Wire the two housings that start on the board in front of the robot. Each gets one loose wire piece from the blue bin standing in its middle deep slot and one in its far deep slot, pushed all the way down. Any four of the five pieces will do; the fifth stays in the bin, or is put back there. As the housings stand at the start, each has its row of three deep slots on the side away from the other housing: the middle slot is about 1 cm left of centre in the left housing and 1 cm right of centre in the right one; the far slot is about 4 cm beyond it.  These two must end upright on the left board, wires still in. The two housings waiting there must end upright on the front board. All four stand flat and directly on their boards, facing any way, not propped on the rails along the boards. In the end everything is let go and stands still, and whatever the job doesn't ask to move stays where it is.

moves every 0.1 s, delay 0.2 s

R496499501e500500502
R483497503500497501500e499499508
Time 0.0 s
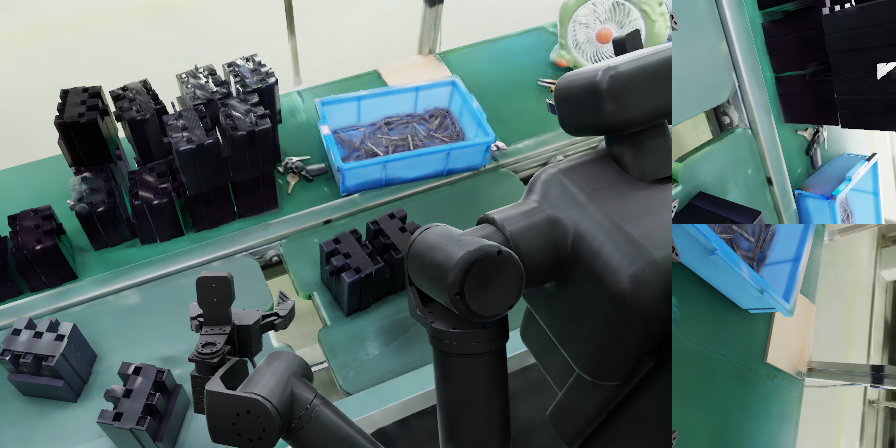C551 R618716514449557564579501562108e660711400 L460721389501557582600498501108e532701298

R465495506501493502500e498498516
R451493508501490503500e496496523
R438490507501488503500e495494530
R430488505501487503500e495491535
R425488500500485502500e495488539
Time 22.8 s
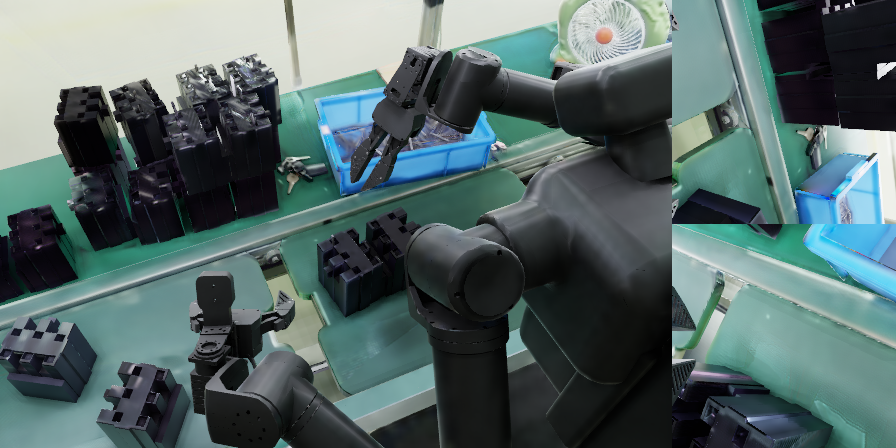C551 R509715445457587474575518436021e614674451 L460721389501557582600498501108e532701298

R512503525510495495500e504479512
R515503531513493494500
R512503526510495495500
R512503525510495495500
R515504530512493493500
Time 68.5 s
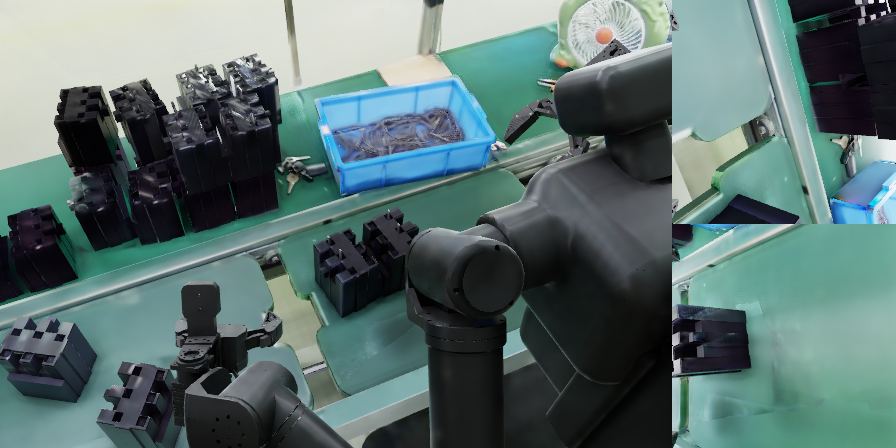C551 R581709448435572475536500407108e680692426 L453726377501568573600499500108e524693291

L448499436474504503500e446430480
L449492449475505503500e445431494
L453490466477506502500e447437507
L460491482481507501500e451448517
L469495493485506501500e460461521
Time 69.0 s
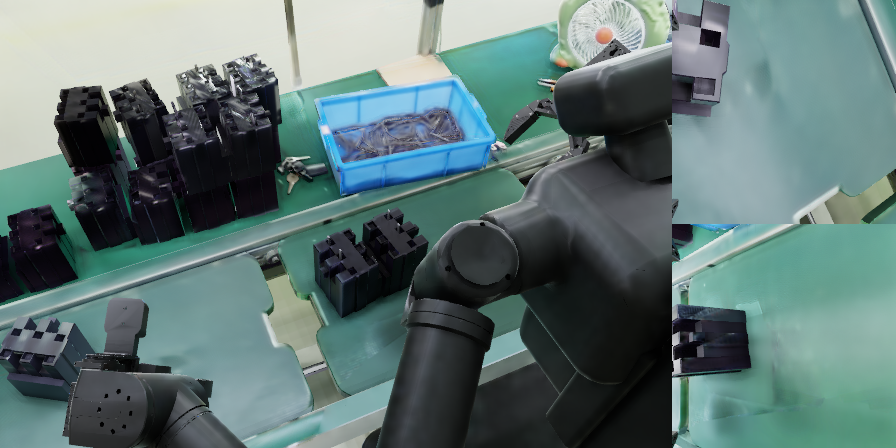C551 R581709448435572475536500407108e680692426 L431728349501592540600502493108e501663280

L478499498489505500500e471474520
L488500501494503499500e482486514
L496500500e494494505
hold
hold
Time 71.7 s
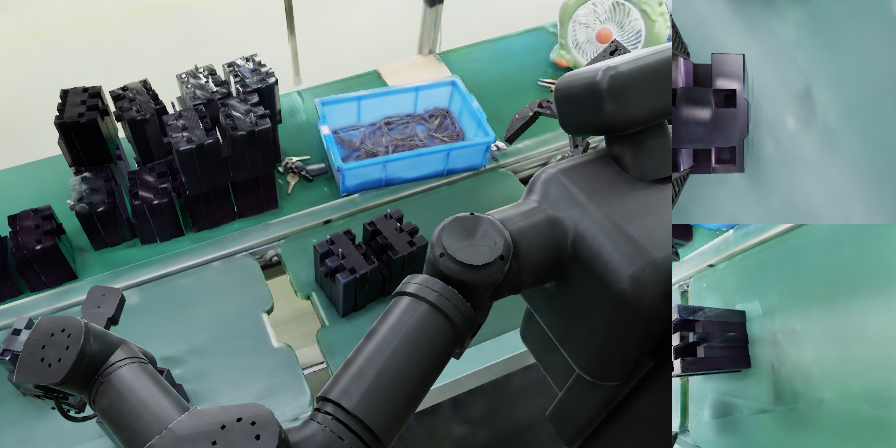C551 R581709448435572475536500407108e680692426 L416736347503599517599500483077e481647291

L499484501
L499485501
L499492500
L499497500
hold
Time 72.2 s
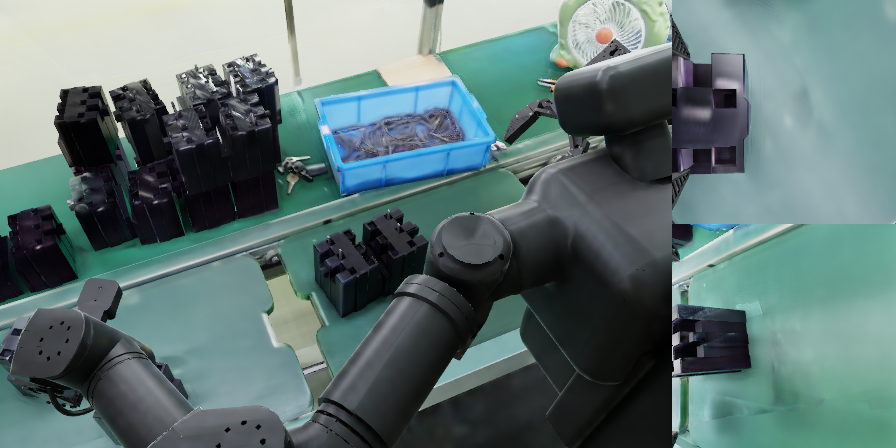C551 R581709448435572475536500407108e680692426 L417731347503599517598500483077e481647290

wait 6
L504494516501505500490e497500503
L516480558504518501490e486499514
L538462609508535501490e473498530
L566446636509548502490e465497544
L546464583506530503490e479498528
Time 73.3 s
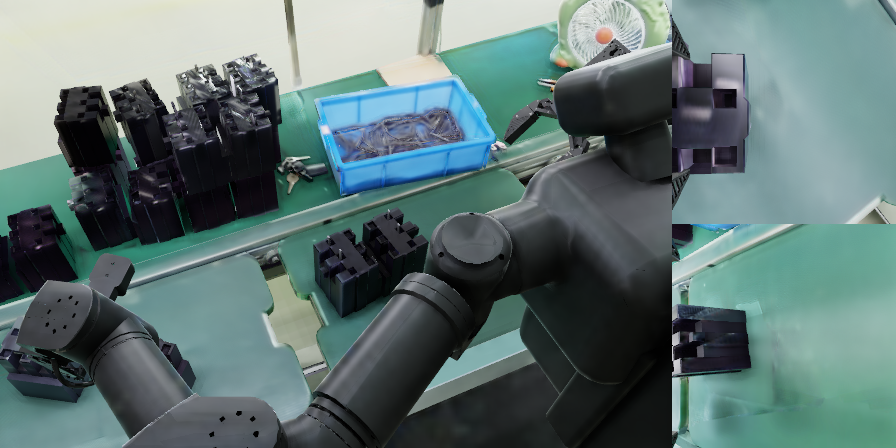C551 R581709448435572475536500407108e680692426 L419728355505598517596500473077e479646292

L559461572505533504490e481497531
L586451578504545506490e475494546
L607442582506553508490e474492555
L583458546504540509490e484493543
L551476523503524506490e491496527
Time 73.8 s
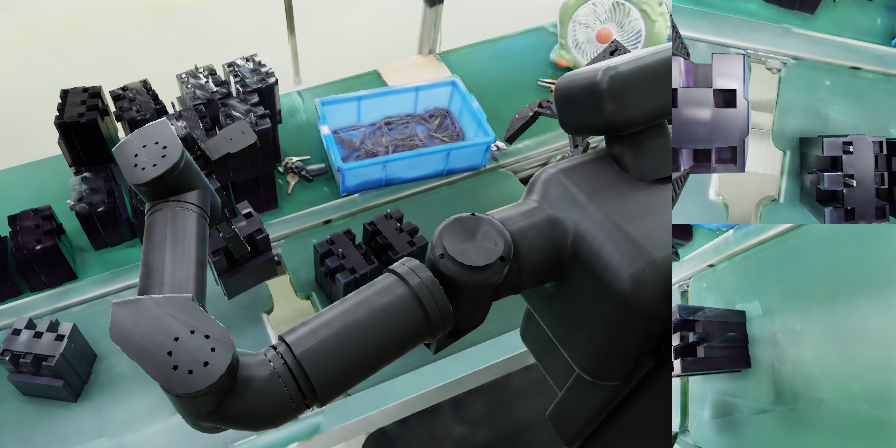C551 R581709448435572475536500407108e680692426 L458702409515597519544510411077e464644314

L520489508502509503490e497498510
L503496502
L500498501
L500498501
L500498501
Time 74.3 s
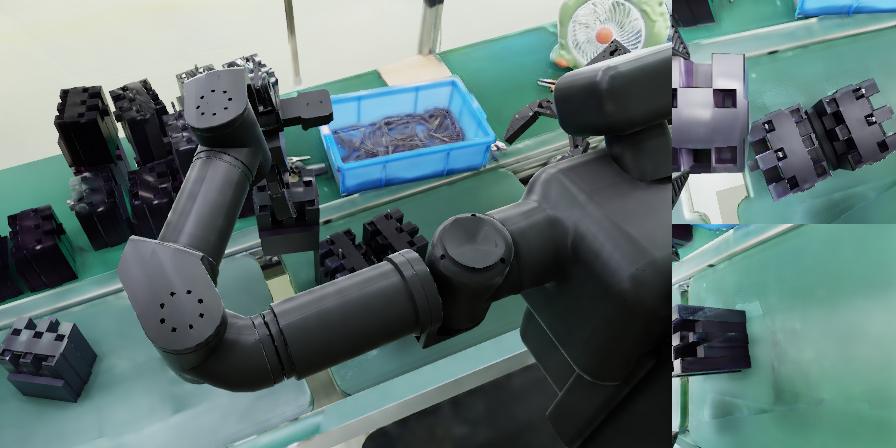C551 R581709448435572475536500407108e680692426 L476693418514598517515515402077e460642325

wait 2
L504500506501503500490e498500506
L517501521503509499490e495499520
L535502540505517497490e492497538
L553502550506524496490e493494553
L565501552508527495490e496491561
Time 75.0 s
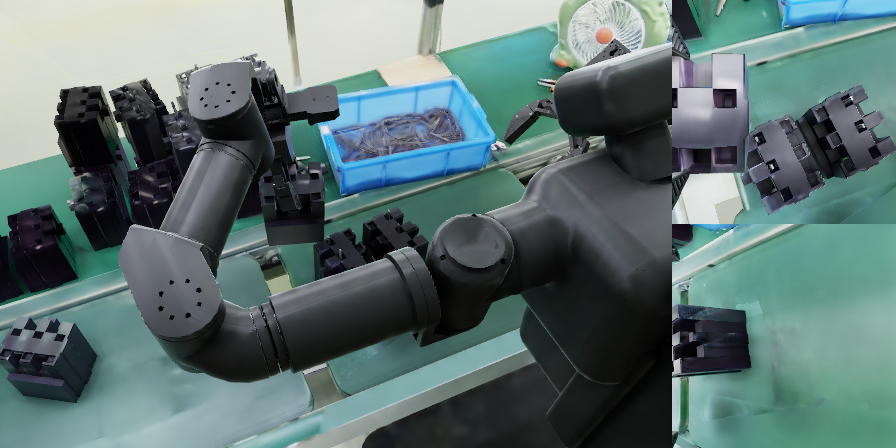C551 R581709448435572475536500407108e680692426 L481693424516597520506519402077e460642330

L573499548508528495490e502489563
L574499539506527495490e507488562
L570498529505523495490e511487555
L555499519504517496490e511489541
L533500509502511497490e508493525
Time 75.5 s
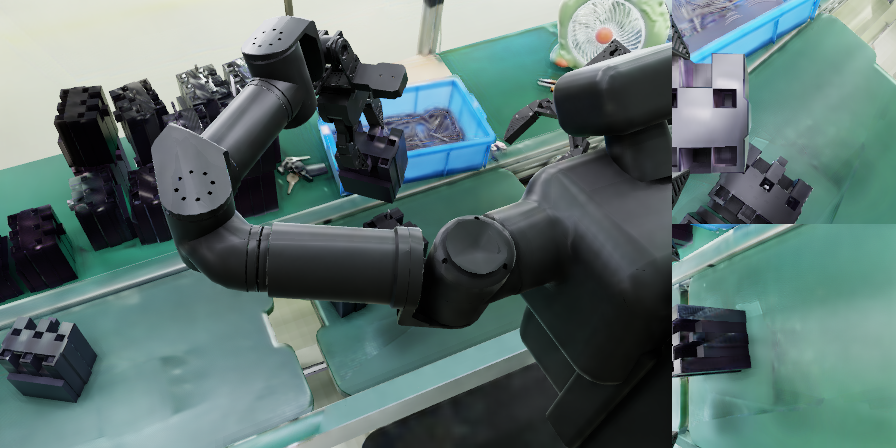C551 R581709448435572475536500407108e680692426 L517692448535592520463533413077e459637359

L512501503500504499490e504497510
L502500501
L501500501
hold
hold
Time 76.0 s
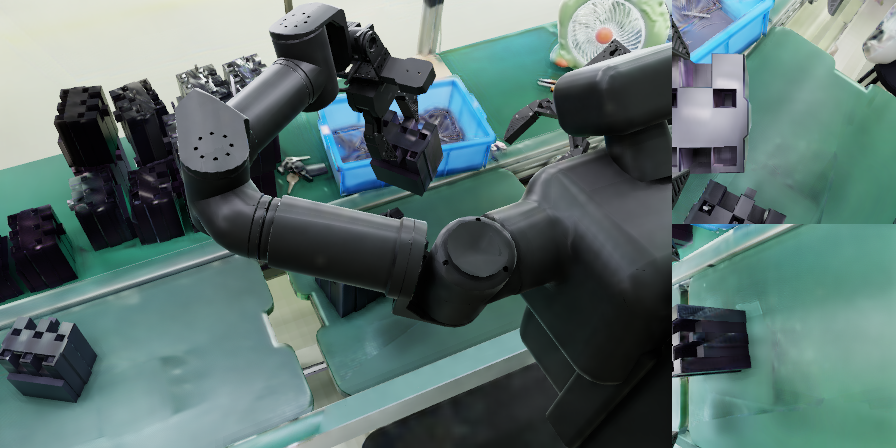C551 R581709448435572475536500407108e680692426 L529692452540590518453537420077e462634369

hold
L504504501499500500490e502500505
L514516503496501501490e507500517
L526532503492503504490e515499533
L534546501488504506490e523500546
L538554499487504509490e530502551
L537558496488504511490e536504550
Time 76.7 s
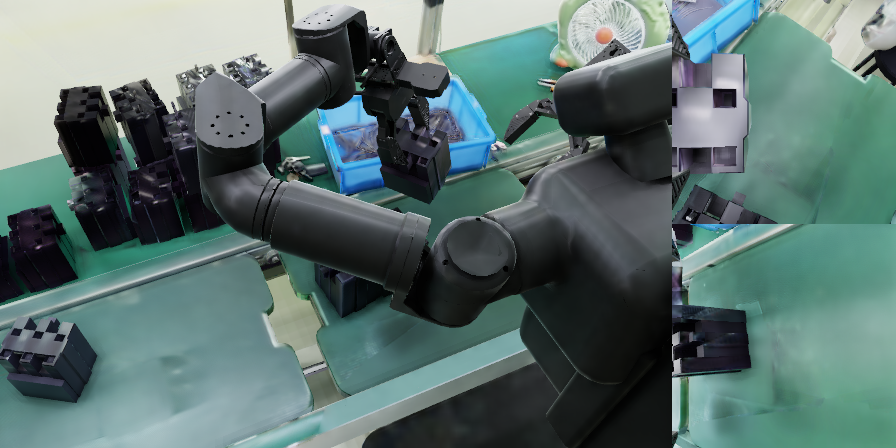C551 R581709448435572475536500407108e680692426 L536700454536593510449529419077e467634379

L534556492490504512490e539504546
L526549490492504512490e537505537
L519538491494503509490e531505528
L511524494497502506490e519504516
L503511497499501503490e508502506
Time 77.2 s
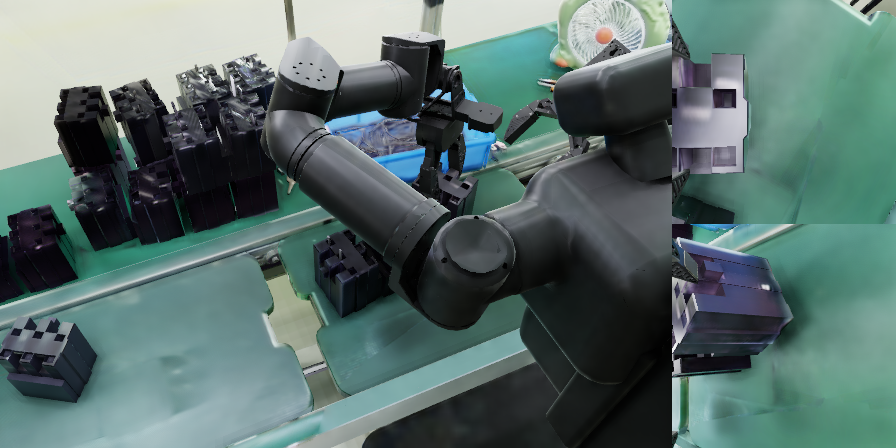C551 R581709448435572475536500407108e680692426 L553726451517598491440504420077e484635402

L500503499
hold
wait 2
L500507500
L500513500
L500511498
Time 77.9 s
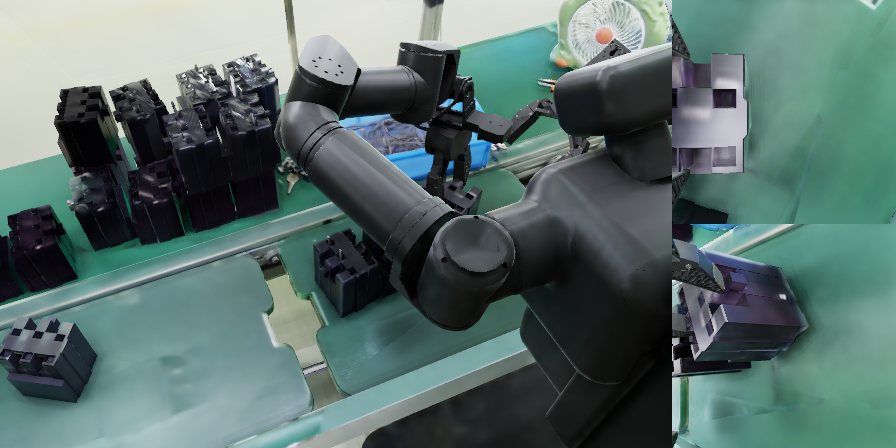C551 R581709448435572475536500407108e680692426 L555731451514599490439500421077e489636405

L500508498
L500508499
L500508498
L500506498
L501503499500500500532
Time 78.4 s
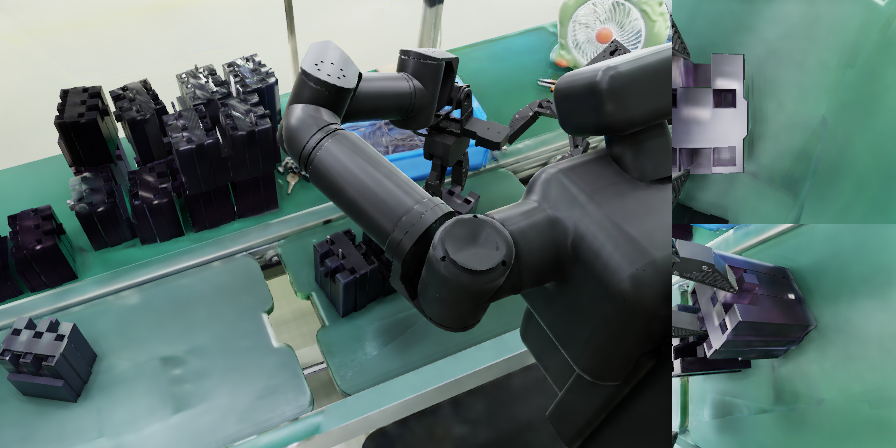C551 R581709448435572475536500407108e680692426 L555735451513599490440500420077e489638406

L501502499500500500532
L500502498499500500529
L500501498499500500516
L500496498499500500505
L500490497e496500497
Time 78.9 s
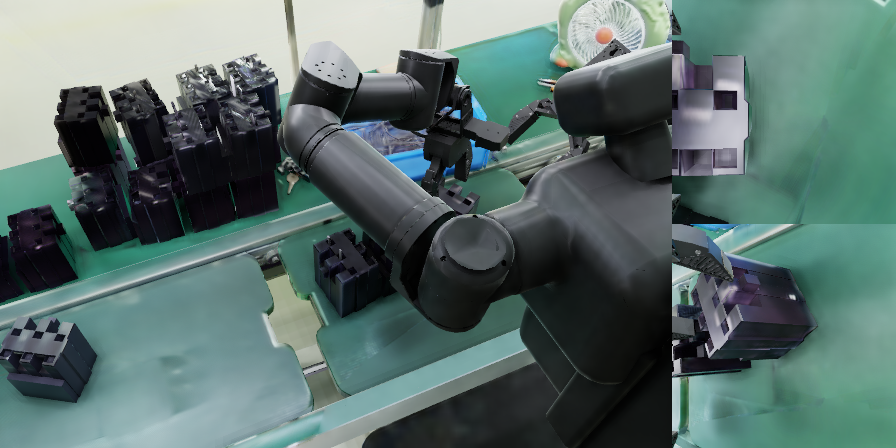C551 R581709448435572475536500407108e680692426 L555735451514599490440500420106e489638406

L500486498e495498496
L500486499
L500487498
L499486499
L499487499
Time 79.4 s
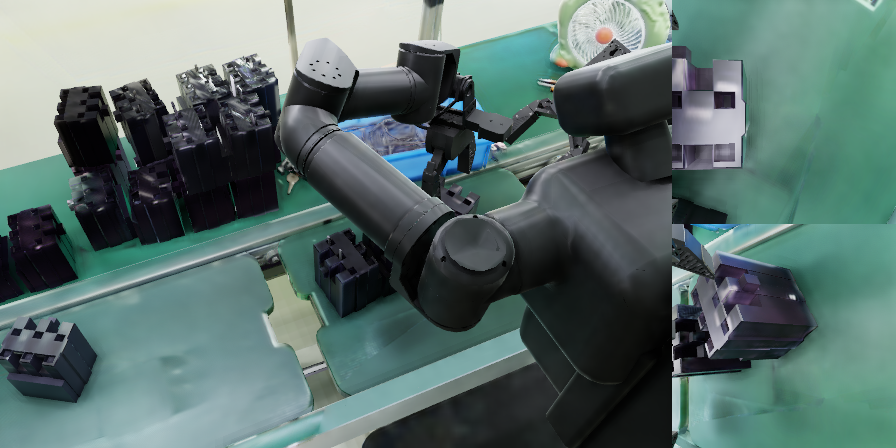C551 R581709448435572475536500407108e680692426 L555729450514598489440500420109e488637405

L499493500
L499499499
L498501498
L498501498
L499501498
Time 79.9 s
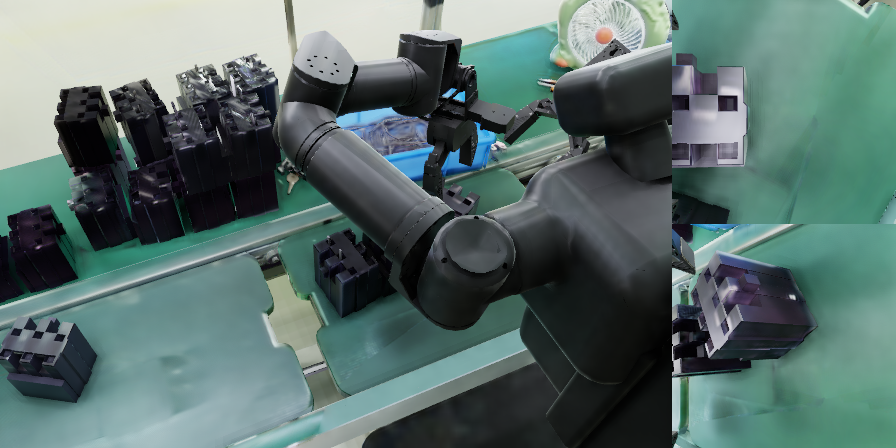C551 R581709448435572475536500407108e680692426 L555725451514599490440500420109e487635404

L499501498
L499501499
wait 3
L495501498500501500500e496500497
L482500495501503499500e487501490
L466500489501506499500e476502479
L452501481501508499500e468503470
L443502473501510500500e464503461
L437503464500511500500e464505454
L438504456500512500500e466506449
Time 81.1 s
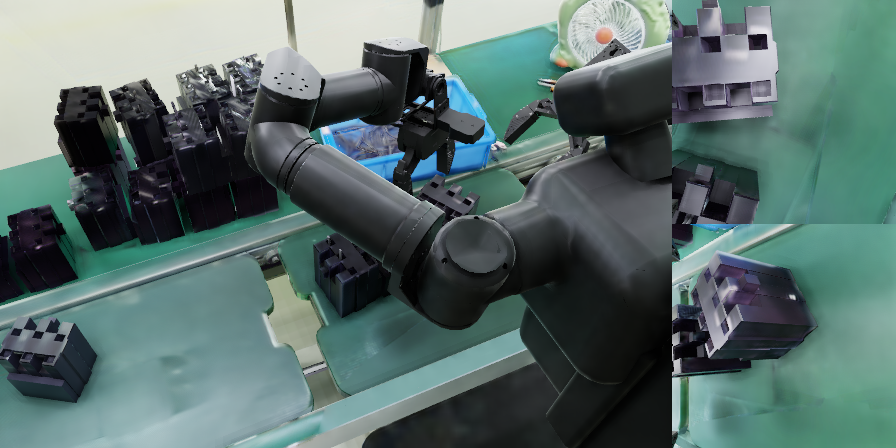C551 R581709448435572475536500407108e680692426 L539725444514598489432502427109e477636394

L441506452500511501500e471507447
L449506451499511501500e477507449
L458505455499510501500e484506456
L470504464499507500500e489505465
L483502478500504500500e494503479
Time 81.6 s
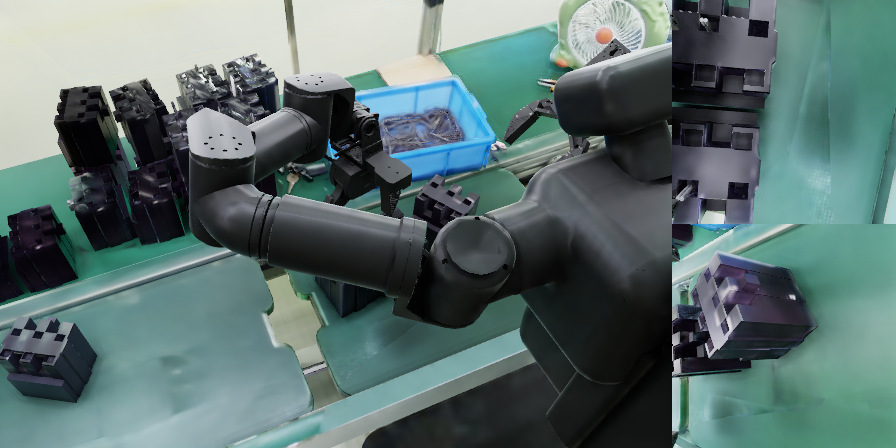C551 R581709448435572475536500407108e680692426 L509728421510599486418501443109e462639369

L493501492e498501492
hold
hold
hold
hold
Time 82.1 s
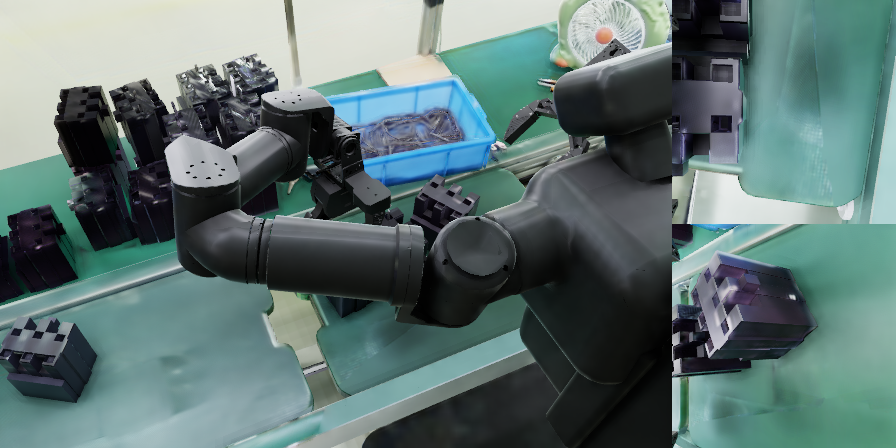C551 R581709448435572475536500407108e680692426 L502729413509598485415500447109e459640360

L500505501
L500510502
L501513502
L501512501
L500511501
L500510501
L501509501
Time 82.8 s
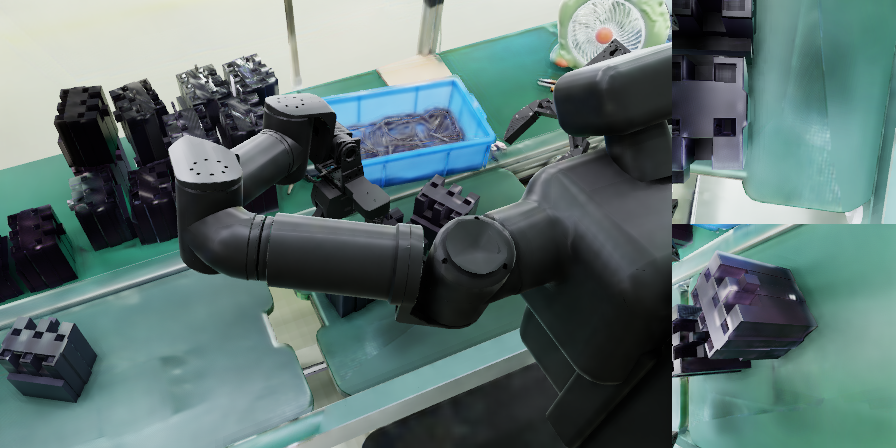C551 R581709448435572475536500407108e680692426 L502732414509599486415500447109e460641362

L501505500
L500502500499501500460
L500501500499501500460
L501502499500500500460
L501502499500500500460
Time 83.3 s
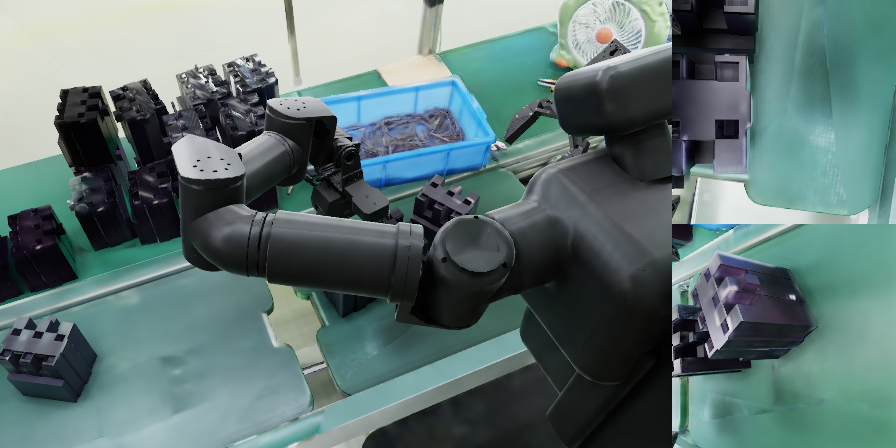C551 R581709448435572475536500407108e680692426 L502735415509599486415500448097e460642363

L500501499499500500460
L500501499499500500460
L500501499500500500460
L500499499
L500496499
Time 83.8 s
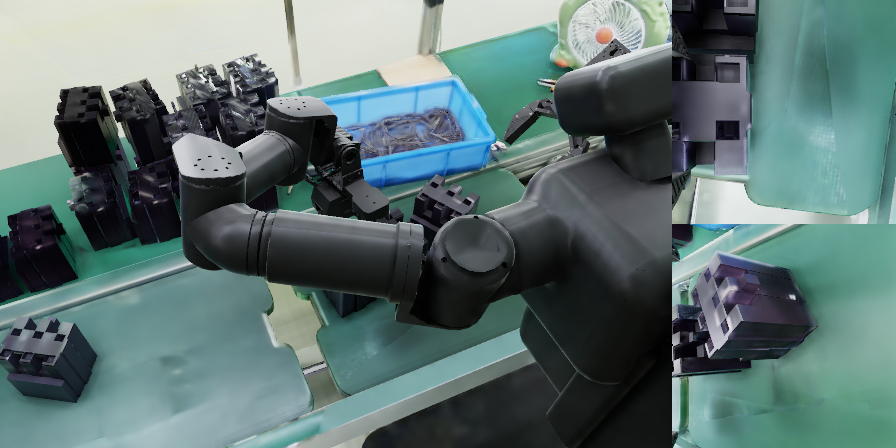C551 R581709448435572475536500407108e680692426 L502735415509599486415500448077e460642364

L497491498
L494487497
L492485499
L494486501
L497491503
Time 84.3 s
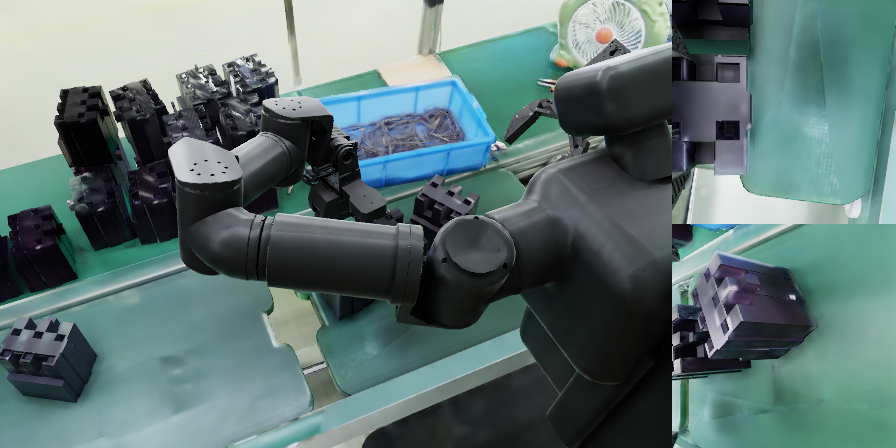C551 R581709448435572475536500407108e680692426 L500733413509598484415499448077e460641362

L500494504
L500495504
L500495504
L500495504
L500495504
L500497503
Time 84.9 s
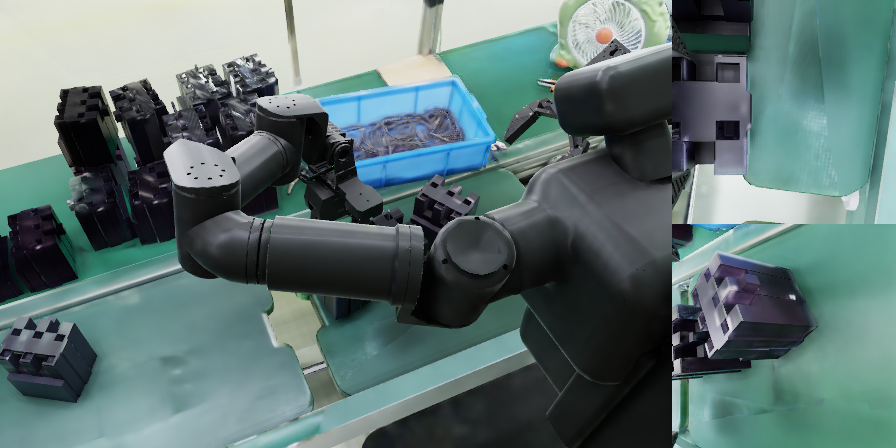C551 R581709448435572475536500407108e680692426 L499731412509598484415499448077e459641360

L500498501
hold
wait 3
L493500500500498499490e499502496
L474501496500493499490e497506482
L447504487501485498490e495511463
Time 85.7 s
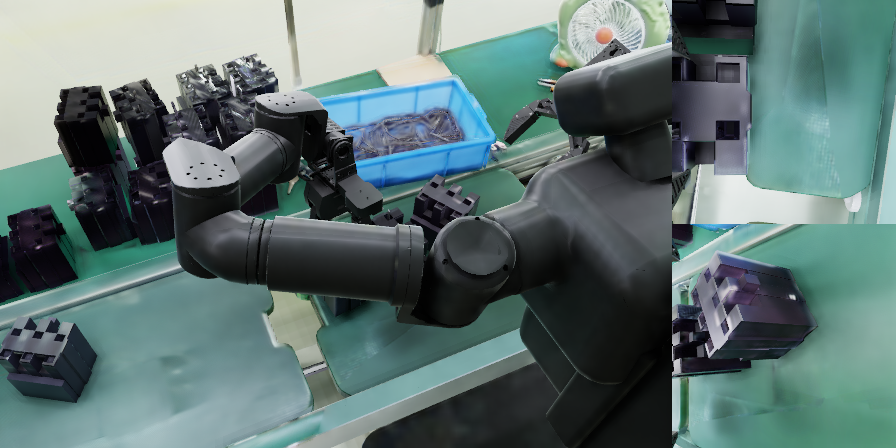C551 R581709448435572475536500407108e680692426 L499730413509598485415500448077e459641358

L425506471501479498490e496513447
L410506452500475499490e501513437
L407505431499474500490e507510434
L414503414498474501490e512505435
L430500408498477502490e516501443
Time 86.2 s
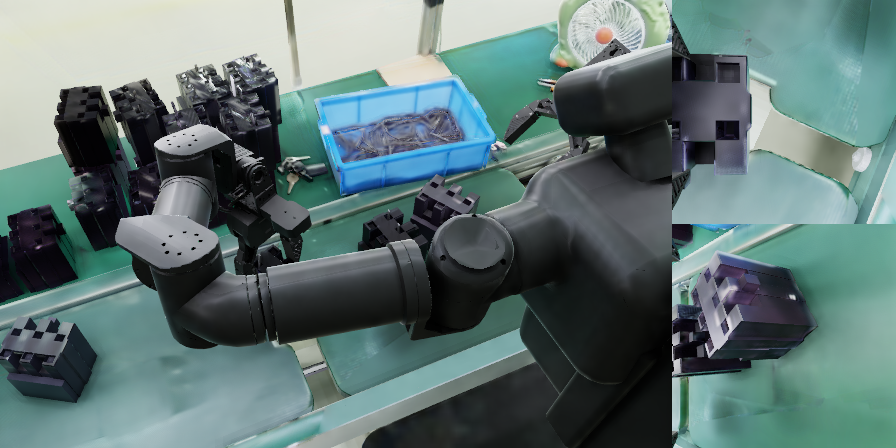C551 R581709448435572475536500407108e680692426 L466731398516598491435504424077e459645336

L451498419498482502490e515499455
L473498448498488501490e511499474
L490499480499495501490e504499491
L499500497
hold
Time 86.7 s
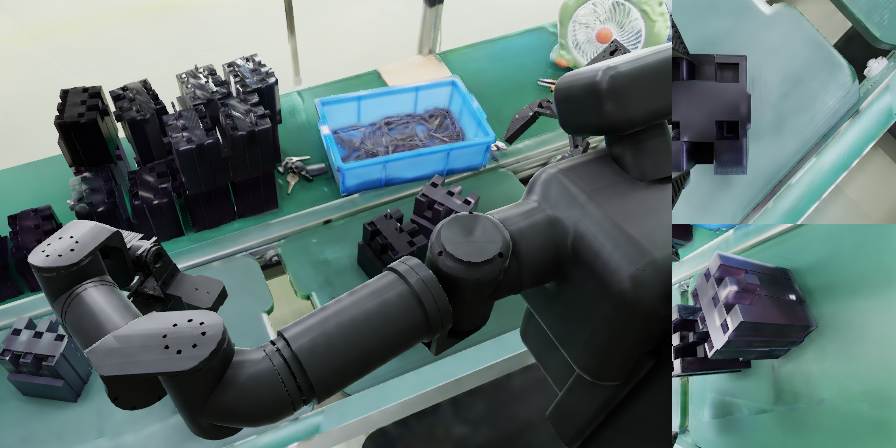C551 R581709448435572475536500407108e680692426 L439730361516598493462500408077e465646313

L500501499
L500501499
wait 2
L500506500
L500510500
L500510498
L500509499
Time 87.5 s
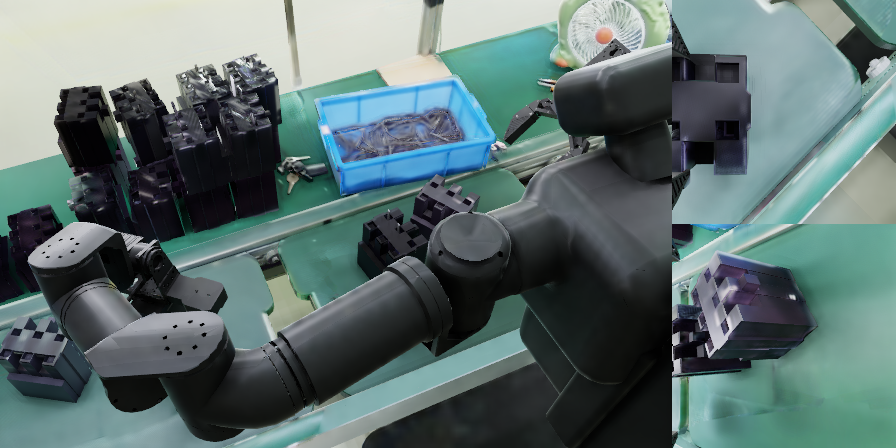C551 R581709448435572475536500407108e680692426 L439732361516599494462500407077e465646313

L500508499
L501506499
L501504499
L501503500
L500502500500500500532
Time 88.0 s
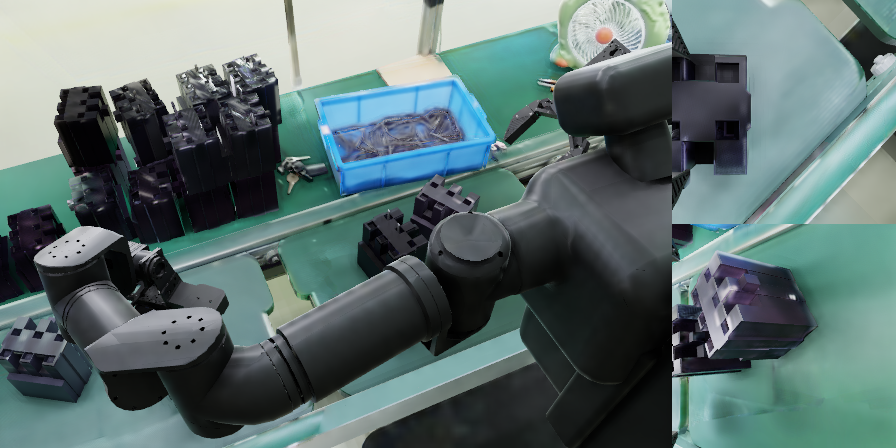C551 R581709448435572475536500407108e680692426 L439735361516599494462500407077e464647314

L501501499500500500532
L501501499499500500529
L500500498499500500516
L500494499499500499505
L500488499
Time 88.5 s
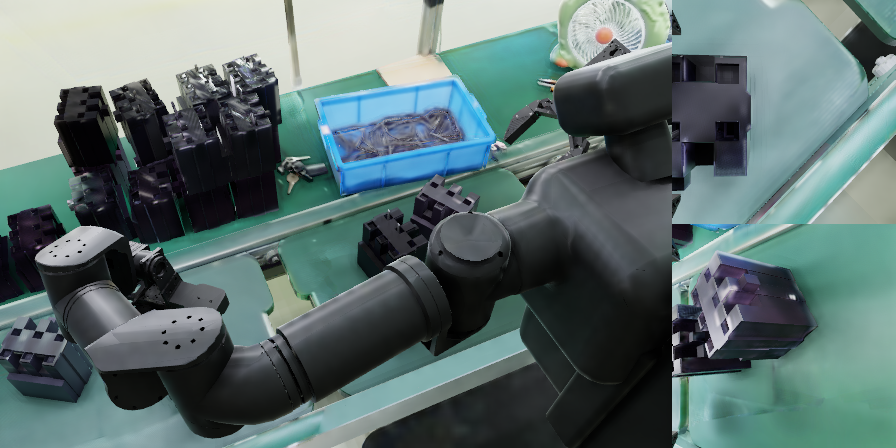C551 R581709448435572475536500407108e680692426 L439735362516599494462500407104e464647314

L500486500
L500486499
L500490500
L500496500
hold
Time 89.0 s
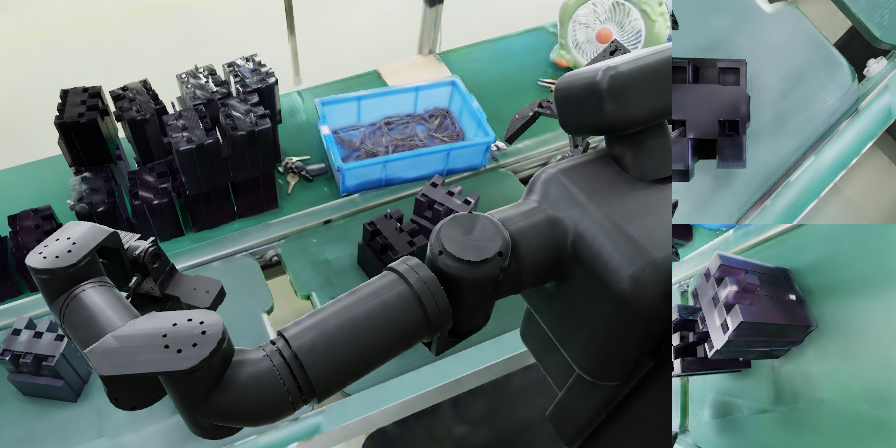C551 R581709448435572475536500407108e680692426 L439730361517598493462500407109e465646313

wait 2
L495500500500499502500e500500499
L482502503501497505500e499499503
L464505508502494510500e496497508
L446506511502492514500e494497514
L434506513503491517500e493497518
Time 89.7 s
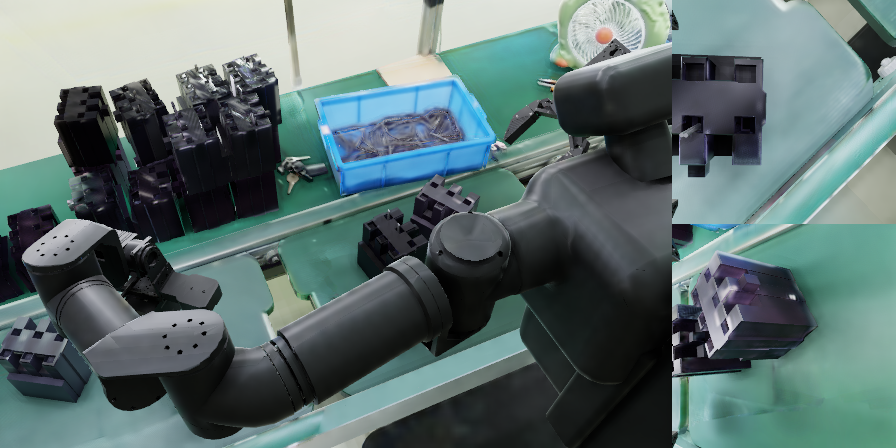C551 R581709448435572475536500407108e680692426 L433730362511599494465499406109e464646314

L425504513505490519500e493498519
L421501510506491520500e493500520
L422497508506492520500e494501521
L428495506505494518500e494503521
L437495503504496516500e495504521
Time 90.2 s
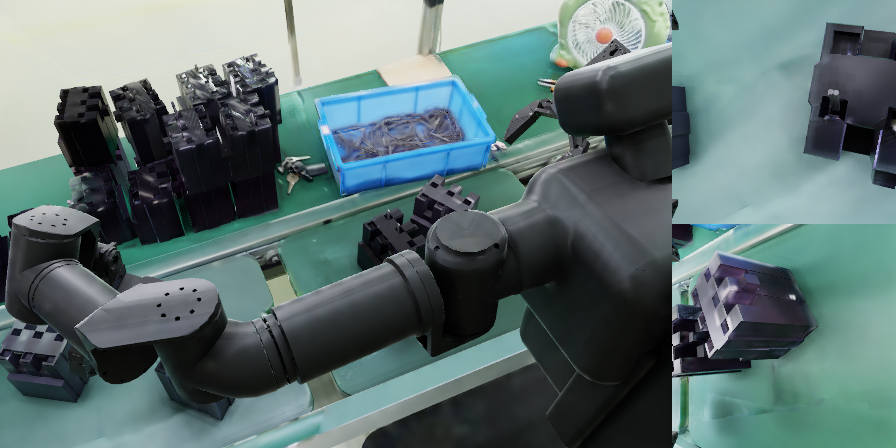C551 R581709448435572475536500407108e680692426 L396732368477597502481497402109e461645323

L448496500504497513500e497505516
L463497498503498510500e498505512
L479498498501499506500e499504507
L493500500e499503505
L499501501
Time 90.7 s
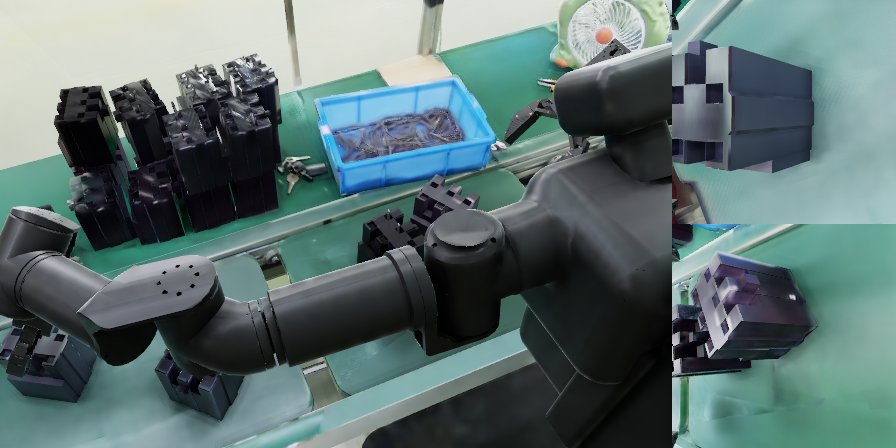C551 R581709448435572475536500407108e680692426 L370730369455589506486500401109e459646331

hold
hold
hold
L500504502
L500508503
L500509503
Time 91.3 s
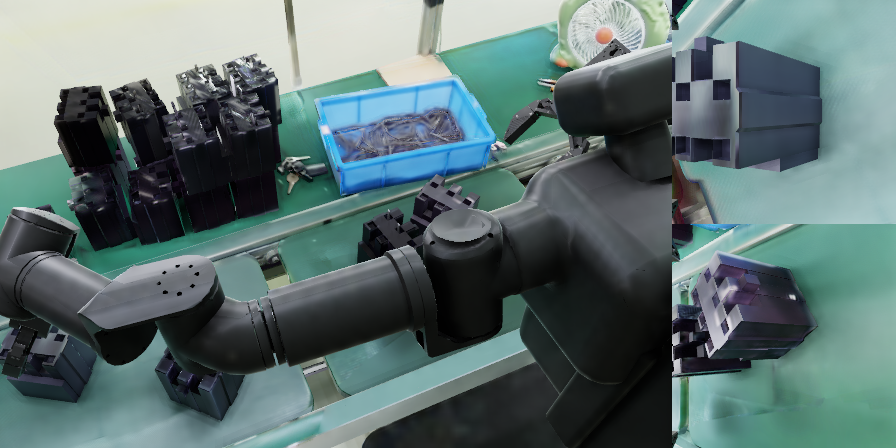C551 R581709448435572475536500407108e680692426 L368730369453588506486500401109e459647331

L500509501
L500508502
L500508501
L500505501
L500502499500500499460
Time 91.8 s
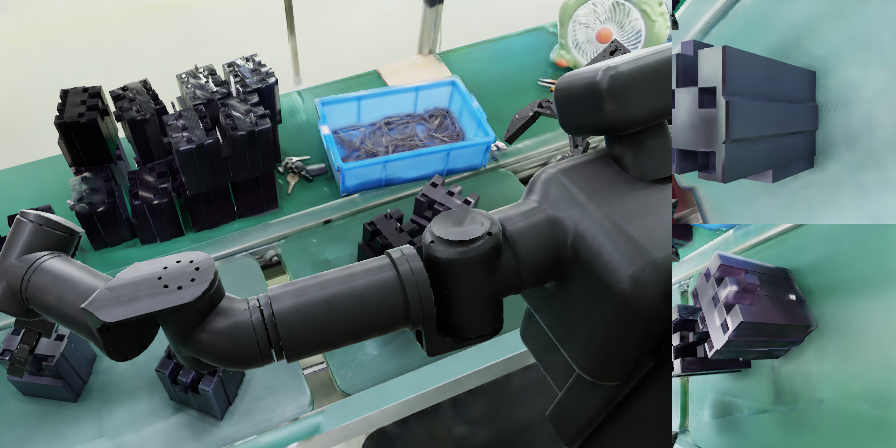C551 R581709448435572475536500407108e680692426 L367734370453588506486500401109e459648333

L500501500500500500460
L500500500500500500460
L501500500500500500460
L500500500500500500460
L500500500500500500460
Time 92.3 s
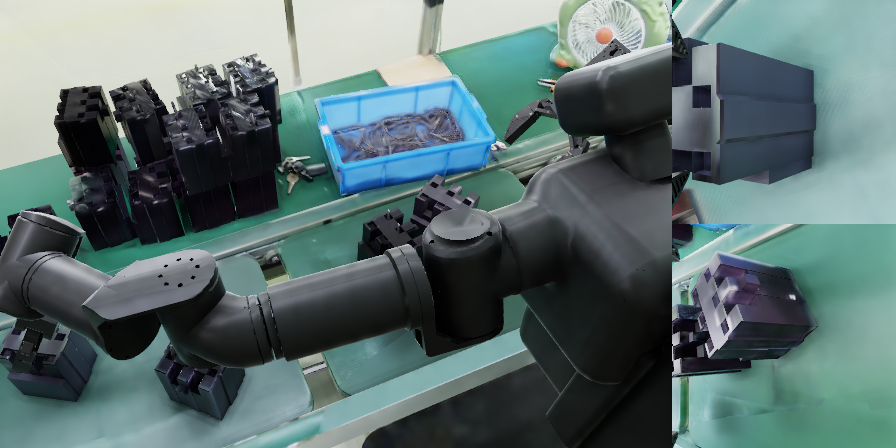C551 R581709448435572475536500407108e680692426 L367735370453588507486500401077e459649334

L500500499500500500460
L500494500
L500488500
L499484500
L497483502
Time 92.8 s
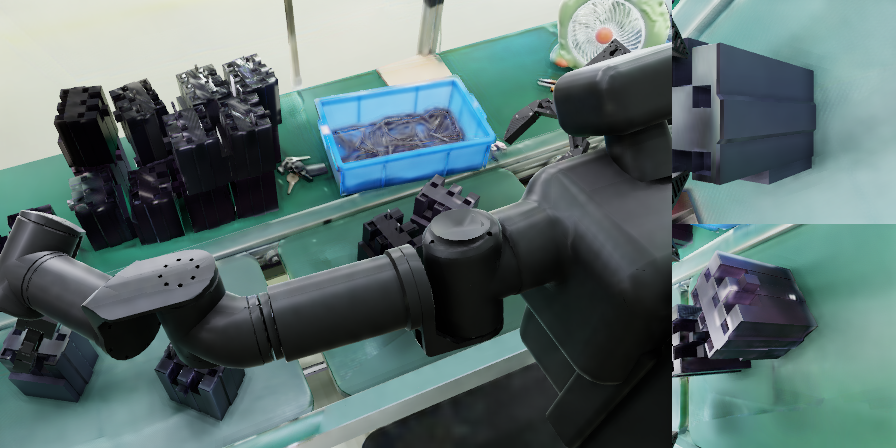C551 R581709448435572475536500407108e680692426 L368735370454588506486500401077e459648334

L497489502
L498494502
L498496501
L498497501
L498497501
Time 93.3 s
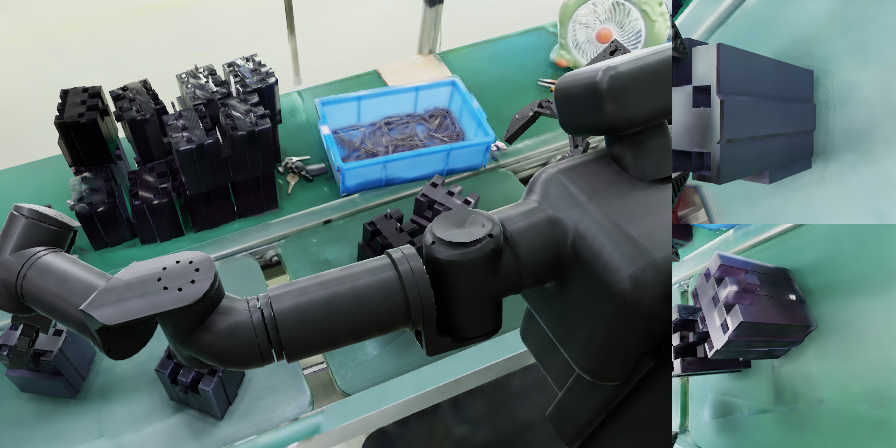C551 R581709448435572475536500407108e680692426 L368730370454589506486499401077e459647333

L498497501
L498497501
L499498501
hold
hold
hold
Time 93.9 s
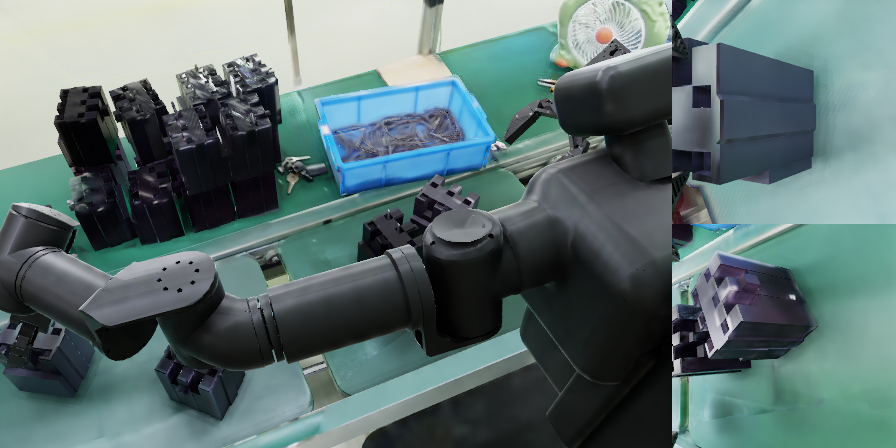C551 R581709448435572475536500407108e680692426 L368730370454588506486500401077e459647332

L503499504501501499490e500500500
L511496516503505498490e500498497
L525493531505509496490e501496493
L539487545507514494490e502495490
L551481552508518492490e502494488
L562474554509521492490e503493486
L572469552509523493490e504492482
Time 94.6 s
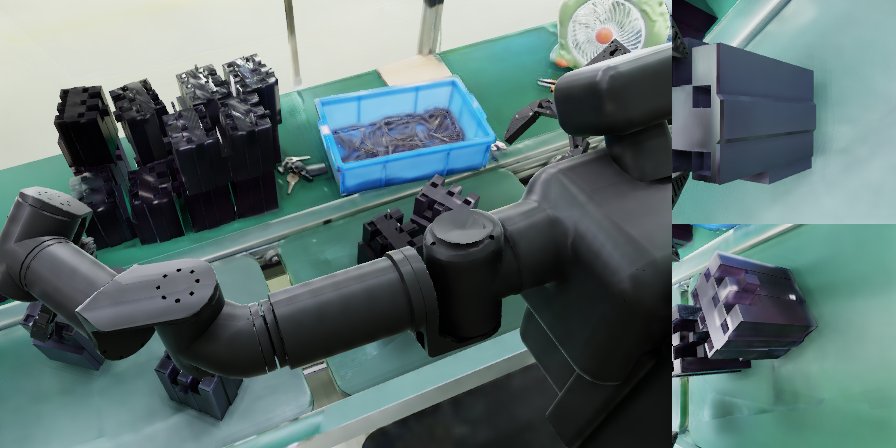C551 R581709448435572475536500407108e680692426 L380726384462590520472509405077e459645329

L580466544507525493490e505492481
L585465535506526494490e505493482
L585467524506525495490e506493481
L582471513504524496490e507494482
L574474505503522497490e506495486
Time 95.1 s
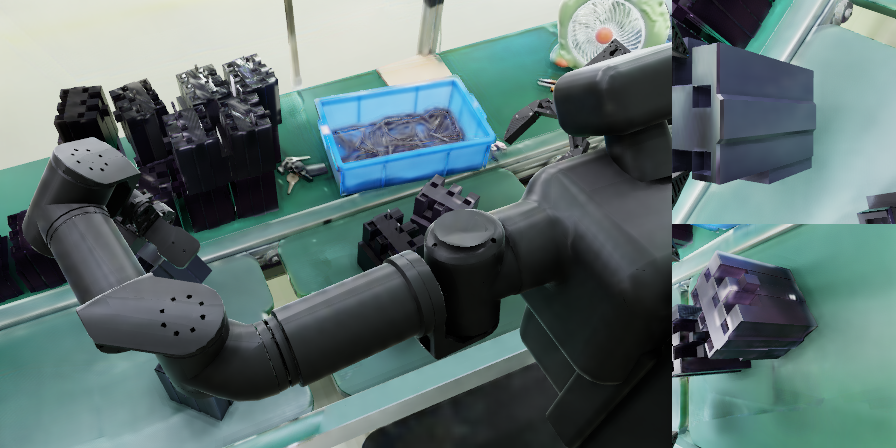C551 R581709448435572475536500407108e680692426 L419709406488589543438527427077e462641320

L562479500502519498490e505496488
L545486497501514499490e504497492
L527492497501509499490e502499495
L512496499500504500490e501500498
L504499500
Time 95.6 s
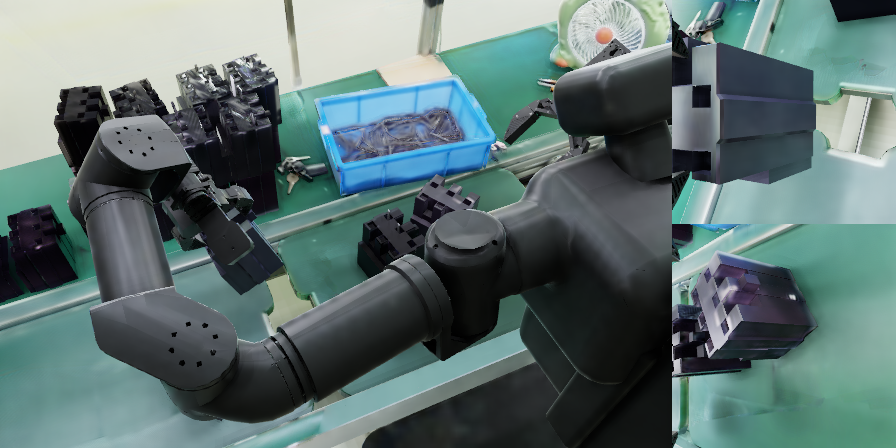C551 R581709448435572475536500407108e680692426 L450699407507588547419533451077e464639313

L503500501
L502500501
L502500501
L502501501
L502501500
hold
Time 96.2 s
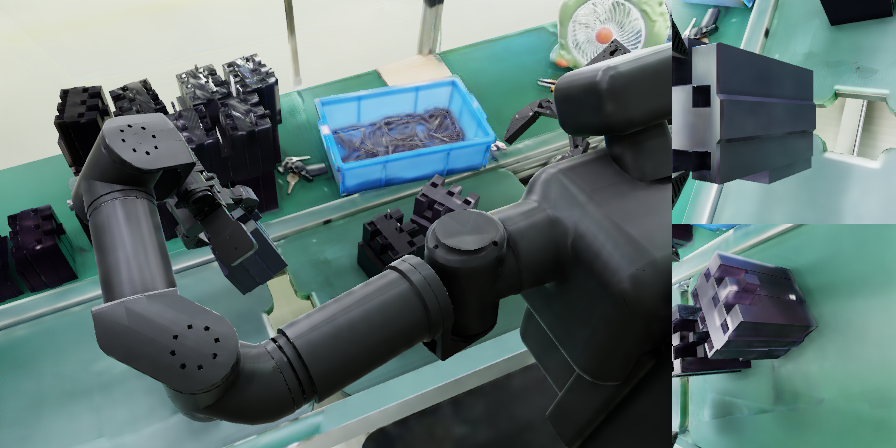C551 R581709448435572475536500407108e680692426 L452698407507588547418532452077e465639313

hold
L510500507501504499490e498501504
L536497524503513500490e494504515
L572493542506526500490e489506529
L605488549509538501490e486506543
L628484539510546503490e486503554
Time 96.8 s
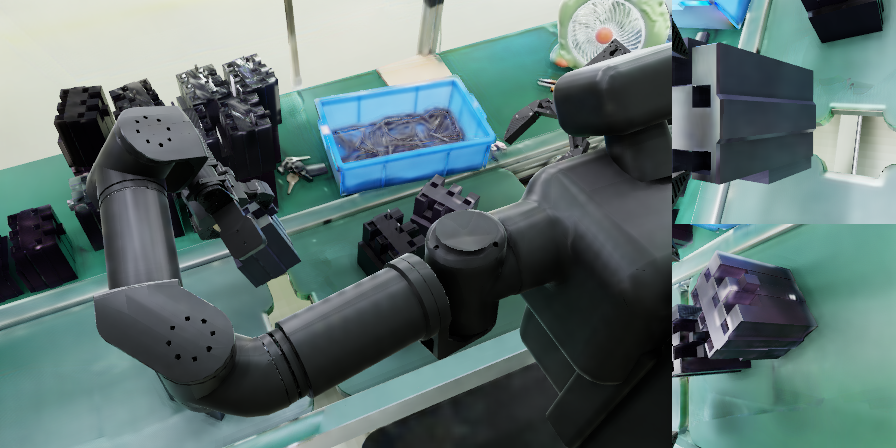C551 R581709448435572475536500407108e680692426 L462698414514587548413534465077e463640318

L639483518511551505490e490498562
L635488491510554507490e495492565
L618495467509553509490e501486564
L593504451507548511490e506482558
L565510447505541511490e510481549
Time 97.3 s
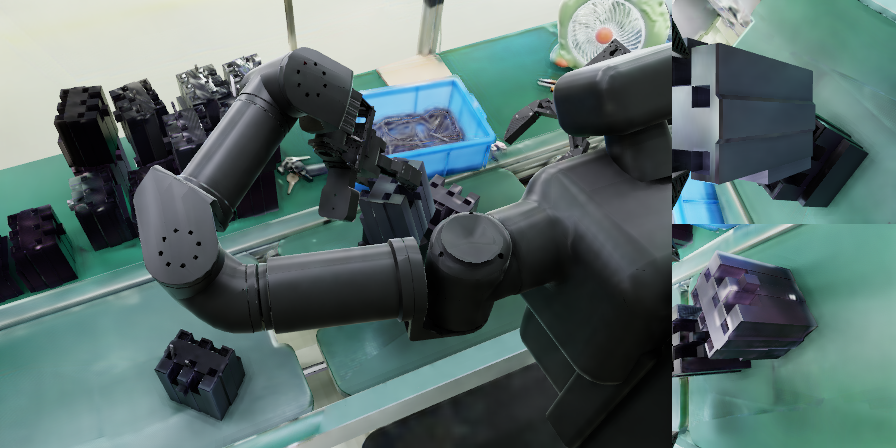C551 R581709448435572475536500407108e680692426 L528692423547581534418527551077e458640347

L539511455504532509490e510483536
L518508473503519506490e507489521
L505504490502507503490e503495508
hold
hold
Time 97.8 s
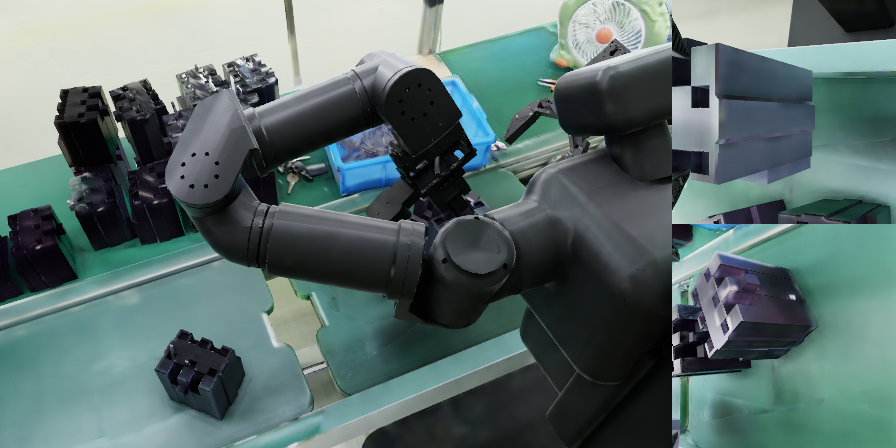C551 R581709448435572475536500407108e680692426 L554696402549587511456513589077e461633366

L500500502
L500500502
hold
hold
L504510506501500501490e503503510
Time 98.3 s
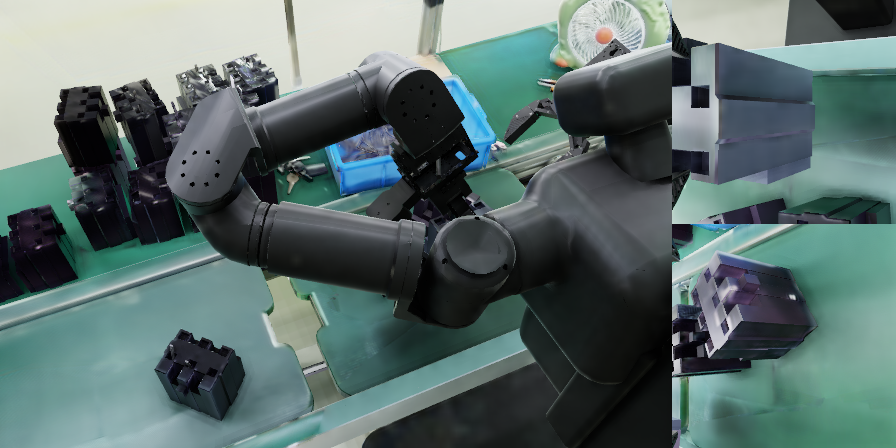C551 R581709448435572475536500407108e680692426 L554696402548587511457512589077e462633369

L516536517502500503490e511514533
L532565519503502504490e522531554
L545580506503504504490e532544560
L547573490502505502490e535546551
L534549482500505501490e526534530
L514521488e511516511
